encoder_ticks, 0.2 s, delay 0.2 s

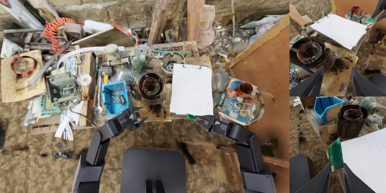R joints -24 35 17 -92 -54 50 54, 441 -163 210, 35 75 -56, 92 -39 6, 23. L joints 22 -26 -14 98 46 -40 -53, 457 110 232, 48 -76 -44, -86 -50 -8, 51. Camera 374 99 885, 25 1 -97, 4 -100 0
1771,2451,2244,996,1432,2615,2666,23,2300,1755,1889,3168,2571,1587,1445,51

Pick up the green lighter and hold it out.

1700,2390,2306,1028,1447,2631,2684,0,2366,1752,1838,3114,2598,1519,1430,51
